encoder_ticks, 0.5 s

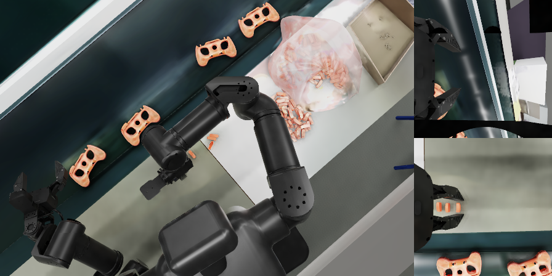R joints -72 -20 88 -117 -105 87 -33, 235 -2 18, -1 7 -100, 99 11 0, 44. L joints 1 10 23 -132 -28 66 -61, 480 359 111, 78 -17 -60, -23 -97 -3, 108. Camera 211 -120 1350, 4 -2 -100, -54 -84 0
1231,1816,3050,714,858,3040,1673,44,2058,2166,2306,544,1731,2804,1359,108

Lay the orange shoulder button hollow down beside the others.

1146,1867,3149,755,795,2977,1654,24,2058,2166,2306,544,1731,2804,1359,108
